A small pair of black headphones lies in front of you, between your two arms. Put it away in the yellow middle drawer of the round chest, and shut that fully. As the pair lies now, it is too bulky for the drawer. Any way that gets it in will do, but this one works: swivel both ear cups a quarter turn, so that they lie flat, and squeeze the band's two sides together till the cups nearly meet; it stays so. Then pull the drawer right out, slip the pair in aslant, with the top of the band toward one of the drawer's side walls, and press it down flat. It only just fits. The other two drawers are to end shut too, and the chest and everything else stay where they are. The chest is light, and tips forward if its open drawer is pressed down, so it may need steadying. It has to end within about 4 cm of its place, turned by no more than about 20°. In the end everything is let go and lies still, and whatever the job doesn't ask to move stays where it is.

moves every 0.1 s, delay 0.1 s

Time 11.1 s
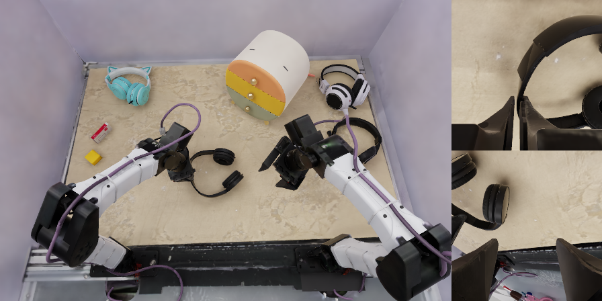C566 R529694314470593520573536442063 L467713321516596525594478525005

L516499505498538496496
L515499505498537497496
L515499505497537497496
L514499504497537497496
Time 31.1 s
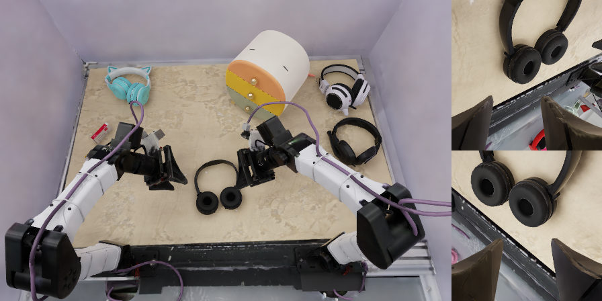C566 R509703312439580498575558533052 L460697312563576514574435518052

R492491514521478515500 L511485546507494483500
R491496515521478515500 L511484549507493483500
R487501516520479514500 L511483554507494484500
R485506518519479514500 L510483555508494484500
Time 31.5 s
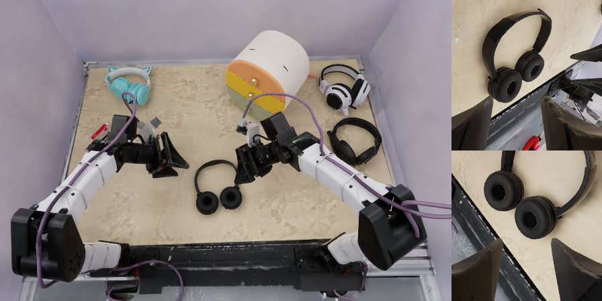C566 R506699318429570500558559556052 L462695324571567522564425519052

R487509514514483510500 L508485545507496487500
R487509514514483510500 L507486545506496488500
R486506517516483511500 L507485546506496488500
R487503516514486511500 L506486541505496489500
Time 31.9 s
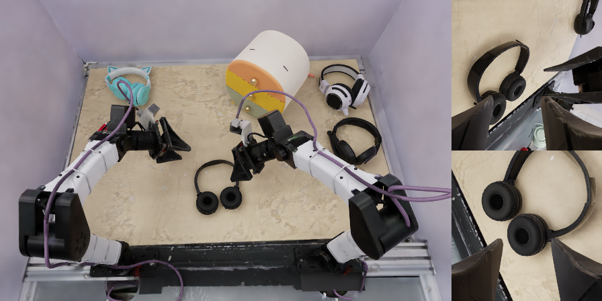C566 R501702322422563497541555573052 L464692338577557530554418519052

R486502519515485512500 L505487543505496489500
R484499521517484513500 L505487544505495488500
R485497520516486512500 L505487540505496489500
R483497522517485512500 L505487543506496489500
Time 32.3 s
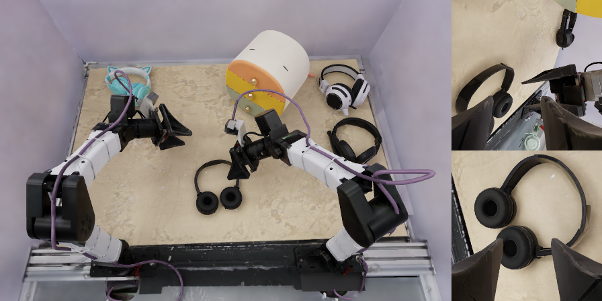C566 R497705326418556493527550582052 L465690350579549536545413519052

R482497523518484513500 L505486545506496488500
R484496521516486512500 L505486541506496490500
R484498520516485513500 L504487544506496489500
R484498520517484513500 L504486545506495489500
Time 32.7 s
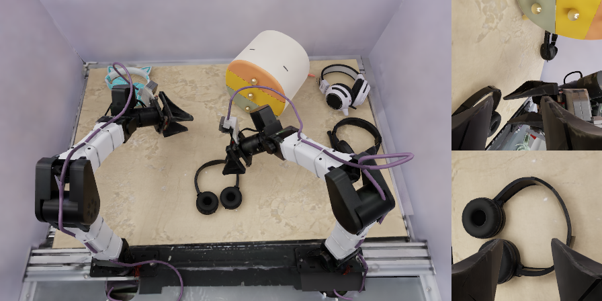C566 R492706330414550489512542590052 L466688360581542541537409518052

R486497519515486512500 L503486540506496490500
R487499518515487512500 L502488543506495489500
R489501516514487511500 L501488544506495489500
R490501515513488510500 L501489543507496489500
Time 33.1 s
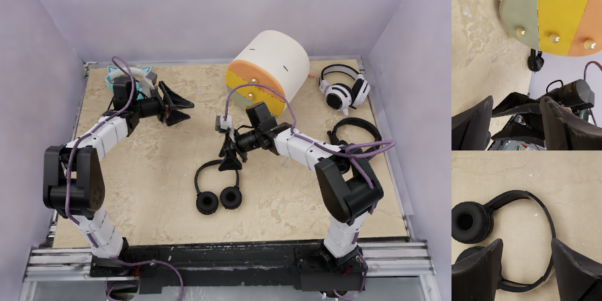C566 R487707334411543484498532595052 L467686372582533546528406517052

R490505514512489510500 L500491544507495489500
R492507511510490509500 L500491541507496489500
R493508509509491508500 L500490540507496490500
R493511509508493507500 L499489534507496491500
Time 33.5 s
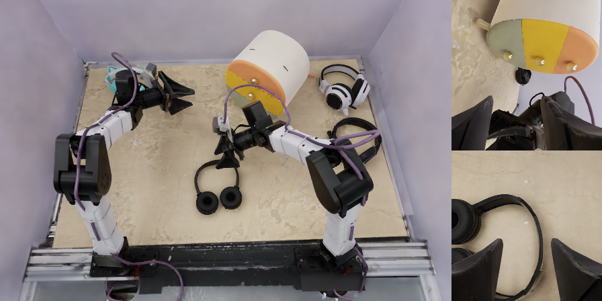C566 R484710337411539479488524596052 L467686384583524551519403515052

R494511507507495506500 L498490525506496492500
R494511505505496505500 L498490519505496493500
R496508504504497504500 L498492515505497495500
R497508501502497503500 L498493513505497496500
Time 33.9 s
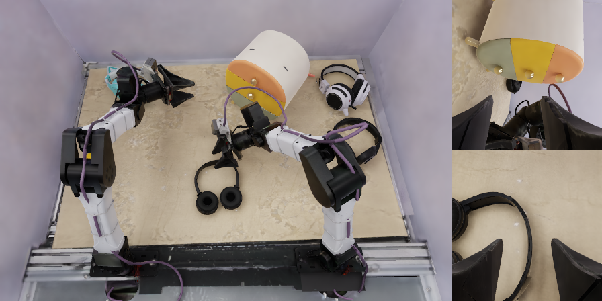C566 R483713338410538479485519597052 L467685388583518553513402513052

R498509501501498503500 L498495512505497496500
R498511499501498503500 L498496512504497496500
R498513498500498502500 L498498512504497497500
R499514496 L498498512504497497500
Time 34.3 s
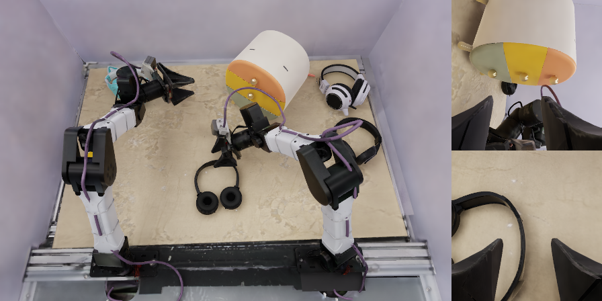C566 R482715340409537480485516598052 L468684390583514554509401512052

R500515494498498501500 L498497512504497497500
R500513493498498501500 L497497511504497498500
R501511492497498501500 L497498510504497498500
R501509492497498500500 L497499508503497499500
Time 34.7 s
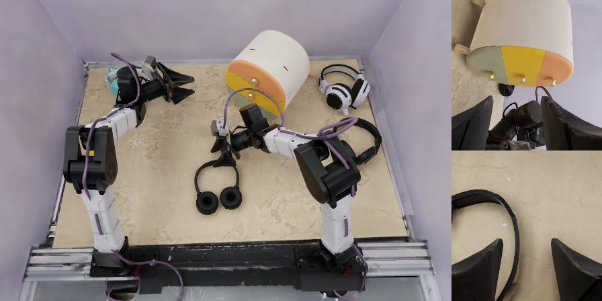C566 R482716340409536480485515598052 L468683391583513555508401511052

R501508492497498500500 L497499508503497499500
R501508492496498500500 L497501508503497500500
R501508492496498500500 L497501507503497500500
R501508492497498500500 L498500506
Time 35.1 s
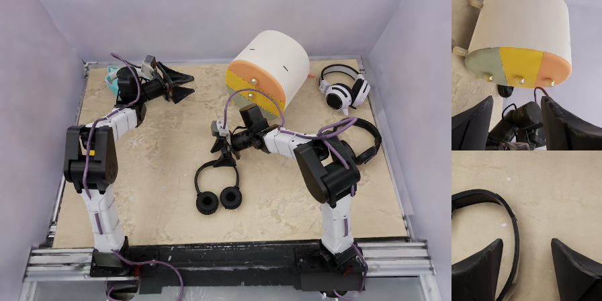C566 R482717340409536480484515598052 L468684392582511556507401510052

R501506493 L498499504
R501502496 L499498502
hold
hold
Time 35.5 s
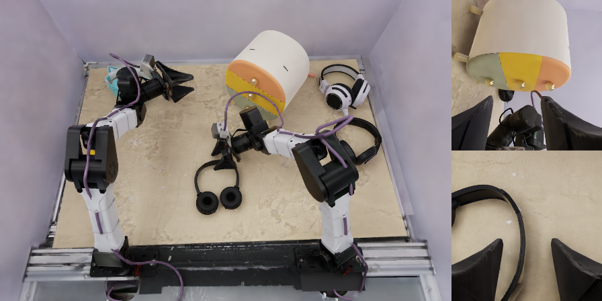C566 R482718338409536478483518597052 L467683393581510558507401508052

hold
hold
R496498498500498500460
R492496495500497500460
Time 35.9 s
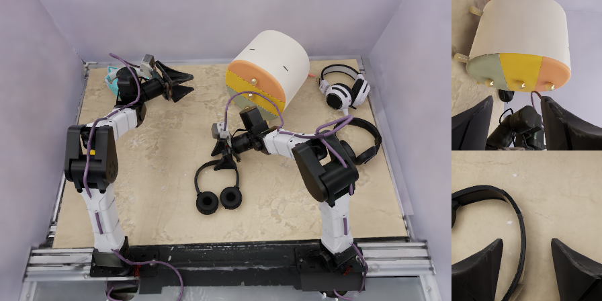C566 R482718338409535478483517597042 L467683393581510558507401508052

R491496495500497500460
R492495499501498500485
R495494503501499500491
R497494507502500500493
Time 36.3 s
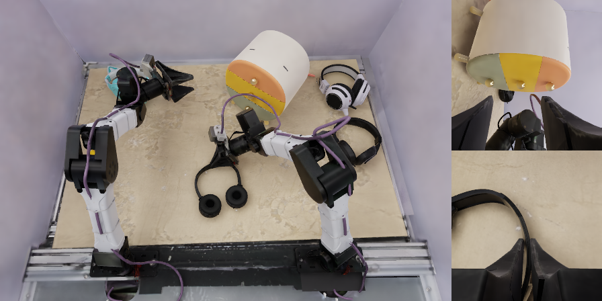C566 R480719335410535474480519596007 L467683393581510558507401508052

R498488507502500500493
R498481507502501500493
R501473506502505500493 L502501499
R504464505502509500493 L503501498
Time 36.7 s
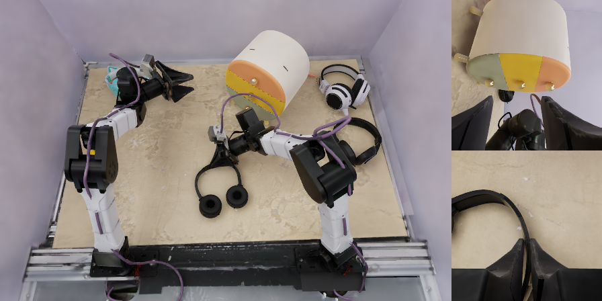C566 R480718335411536473480520596007 L467683393581510558507401508052

R510458503502517499493 L506501497
R515455503501523499493 L509502496
R517457505501528499494 L510502495
R517460509501531499494 L512502494499499500500
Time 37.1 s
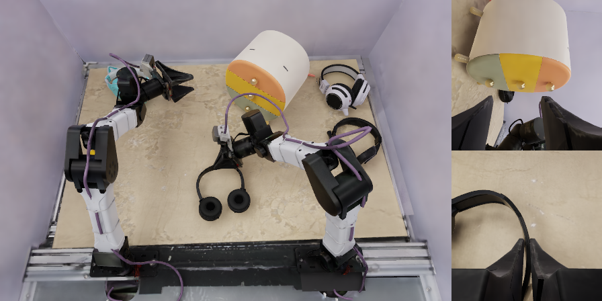C566 R485710331409538484493522597007 L467683393581510558507401508052

R517462511501533498494 L515502492
R518462512500534499494 L517503490
R518461512501535499494 L516502489500499500500
R519462511500535499494 L515500490
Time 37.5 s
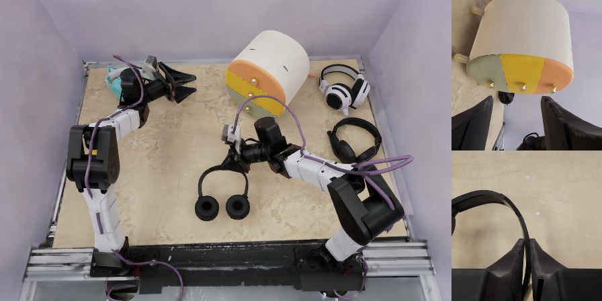C566 R491704329409542504515523596007 L470685393580511559507401510052

R520463510500535499494 L514498490
R521464510500536500494 L514494490
R524468508498536499494 L514493489502499499500
R527471506497537499494 L514492489
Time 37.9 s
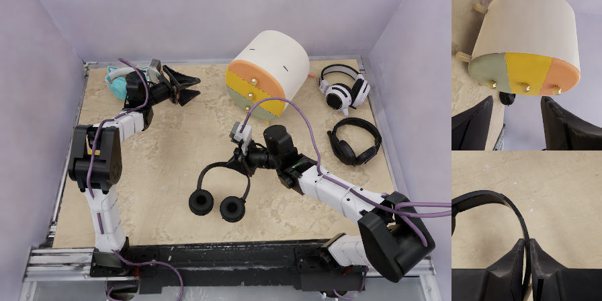C566 R497694328416544530543521588007 L473687391580512559507401511052

R528473507497537498494 L515491489
R530473506497538498494 L515488489503499500500
R532475508497538498494 L516487488504499500500
R534475510497538499494 L518487487503498500500
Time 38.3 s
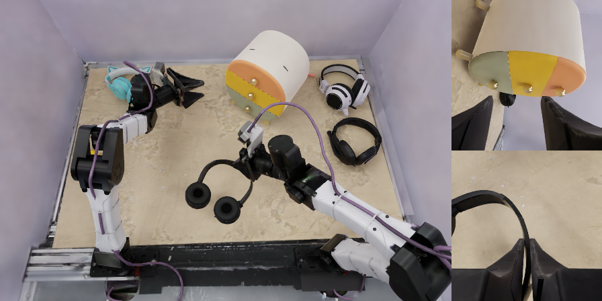C566 R503688325426548547562521576007 L476688390579513560507401512052

R535473514498539499494 L520487486504498499500
R535468517500539500494 L521487486504498499500
R533461519502539501494 L521487486504498499500
R534456520504539503494 L521487486504498499500
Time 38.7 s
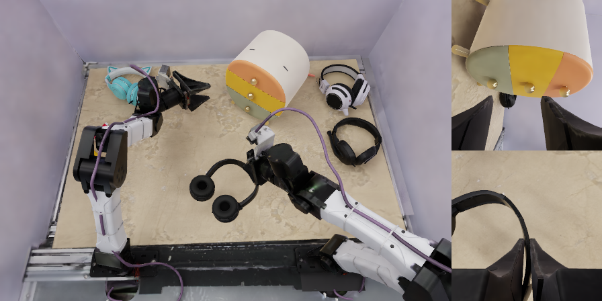C566 R511688324445557561581519555007 L481689388578514561507401513052

R535455519504539503494 L521486486504497499500
R536456517505539503494 L521485486504497499500
R536456516505539502494 L521485486504497499500
R537457515505539502494 L520485487504497499500
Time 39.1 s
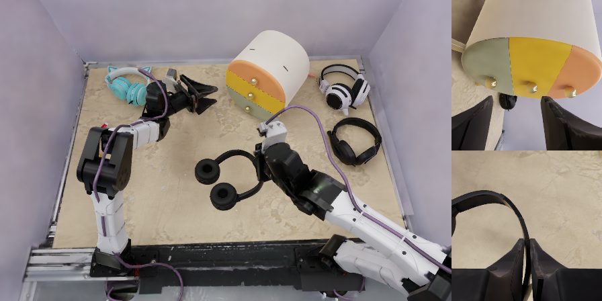C566 R519681325466560572594516531007 L487690385577514562508401513052

R538459514505539502494 L519486487504497499500
R539462514505539501494 L519487487504497499500
R539465512505539500494 L519487486504497499500
R540465511505539499494 L520486486504497498500
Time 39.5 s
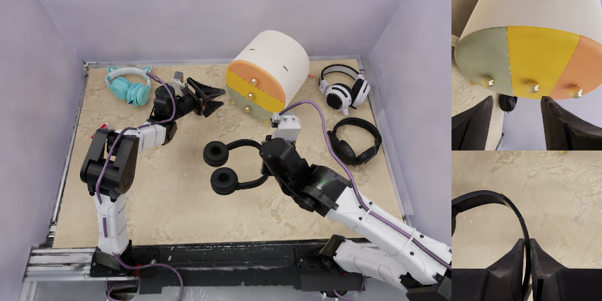C566 R526674326488562578599513504007 L492691383576515563508401513052

R540464510506539499494 L520486486504497498500
R542464509506538499494 L519485486504497498500
R535469507507530499494 L513485489504498498500
R535470506508529499494 L512485489504498498500
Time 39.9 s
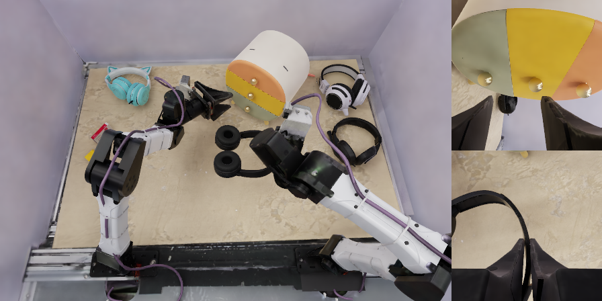C566 R533668326514565575596509475007 L499692380575515565508401513052

R534472506508527498494 L510484490504498498500
R533470508509527498494 L511485490504498498500
R528472509510522498494 L510485489504499499500
R528474509510521497494 L509486489504499499500
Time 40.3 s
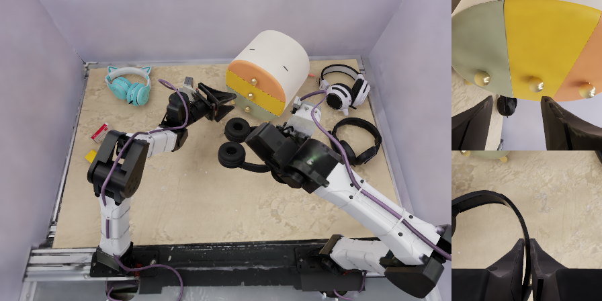C566 R537665325526566570591507459007 L502692379574514566508401513052

R527474508510519497494 L507486490503499499500
R526473510511519497494 L507486490503499498500
R526473510511518497494 L508485490503499498500
R527473510511518497494 L508485489504499498500
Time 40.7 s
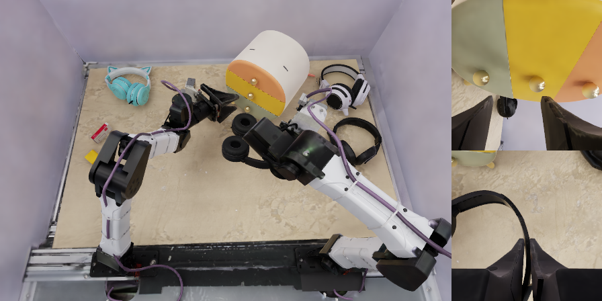C566 R539664325533567567587505451007 L503692379573515567508401513052

R526473510511517496494 L508486489504500498500
R523475510511515496494 L506486490504500498500
R520477509512511496494 L504485491503500498500
R519478509512509497494 L503486492503500498500
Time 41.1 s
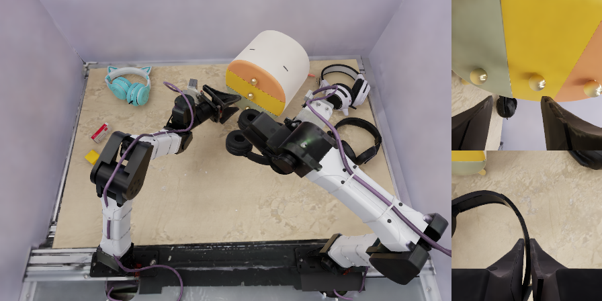C566 R542662325540567562582503444007 L505692378573514567508401512052

R518478510512508497494 L503486492503500498500
R517478510512508497494 L503486491503500499500
R517478510512508497494 L503486491503500499500
R515479510512507497494 L503486492503500499500
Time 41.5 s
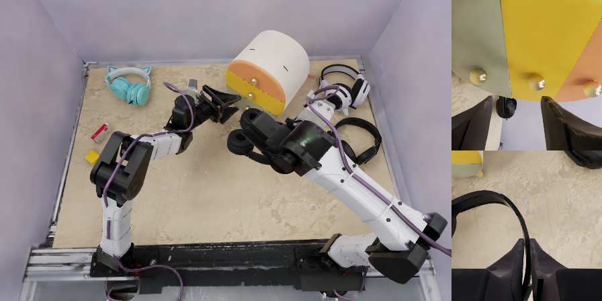C566 R543661325542566562581504441007 L505691377573514567508401512052

R512483508510505497494 L502488496503500498500
R509487506508503497494 L500494499
R507490504506502497494 L499502500
R505493502504501498494 L499506500
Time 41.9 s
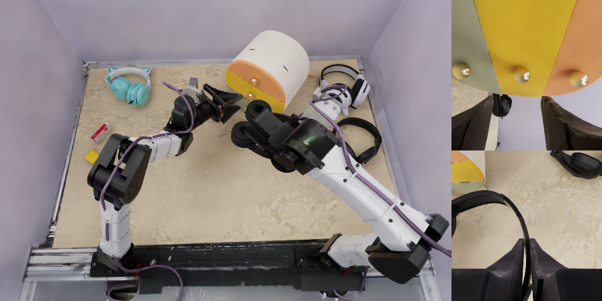C566 R545658327545561565579507439007 L506687376573510568506401508052

R502496501 L499505501
L500504501
L500503501
L499503501
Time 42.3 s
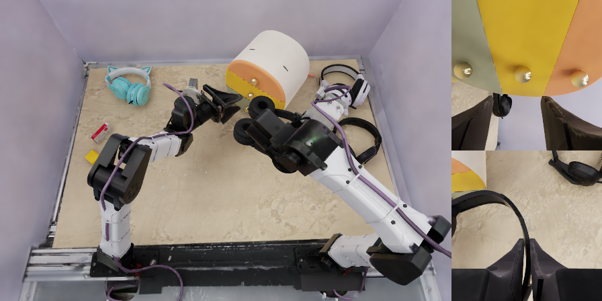C566 R546657327547558566578508438007 L506687376573510568506401509052

R498501500 L500503501
R498501500 L500503501
L500503501
R499502499 L500503501
R499502499 L500503501
R499502499 L500503501
R499502499 L500503501
R499502499 L500503501
R499502500 L500503501
R499502500 L499503501
R499502500 L508501505500499501492
R499502499 L514499509499498501491
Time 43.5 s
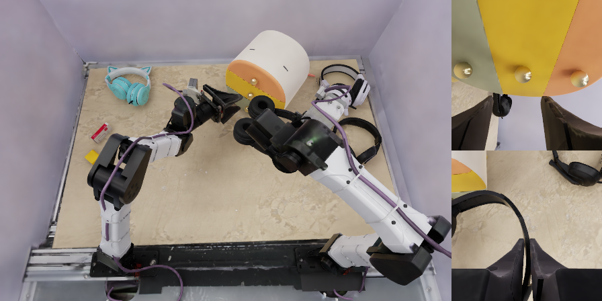C566 R546657328547558567578508438007 L506687376573510568506401509051

R499502500 L519498511500498501493
L521497510
R500502500 L518500508499499501500
R499502499 L514503508
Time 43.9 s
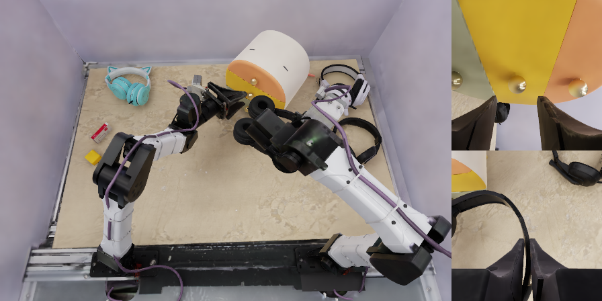C566 R546657328547558567578508438007 L510686379572509569506400508043

R499502499 L511504508
L510504507
L511503506
L512502506
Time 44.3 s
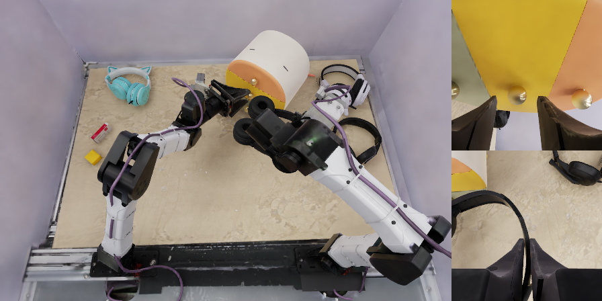C566 R546657327546559566578508438007 L512687382571510570506401508043

L511501504
L509501502
L506502500
L505501500
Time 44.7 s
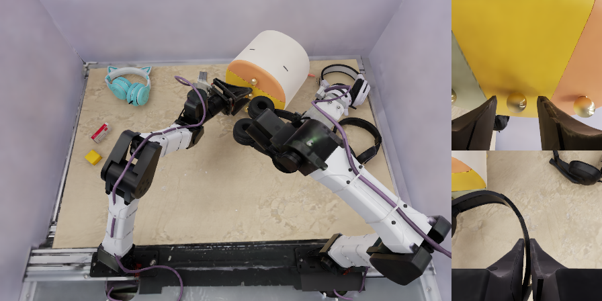C566 R546657327546559566578508438007 L514687383571510570506401508043

L505501500
L505501499
L503501499
L502501499
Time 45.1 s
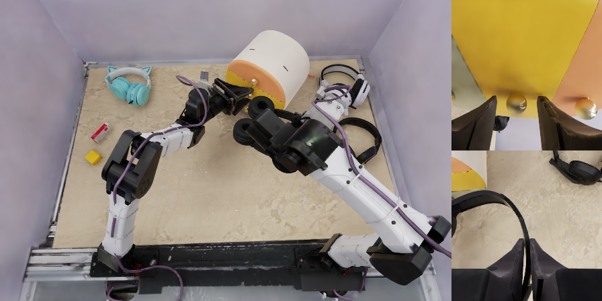C566 R546657327546559566578508438007 L515687383571511569507401509043

hold
hold
hold
L500499501500499500460
